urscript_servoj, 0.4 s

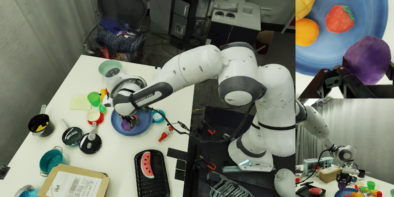R joints 2 30 -2 -100 10 121 -64, 619 30 101, -17 13 -98, -84 50 21, 59. Camera 403 452 975, 15 -57 -81, -97 -25 0
servoj([0.0280, 0.5307, -0.0282, -1.7446, 0.1746, 2.1168, -1.1237])
rq_move(83)

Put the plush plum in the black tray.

servoj([0.0306, 0.5099, -0.0324, -1.7573, 0.1589, 2.0875, -1.1025])
rq_move(199)
